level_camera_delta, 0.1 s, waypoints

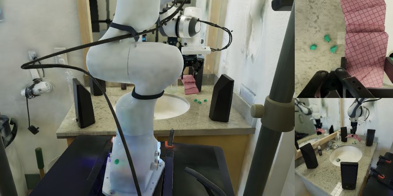R 214 376 1120, 0 100 0, -100 0 -5, 60. Camera 526, 0 40 91, 100 0 0

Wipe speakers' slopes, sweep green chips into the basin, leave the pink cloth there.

R500497500500500499460
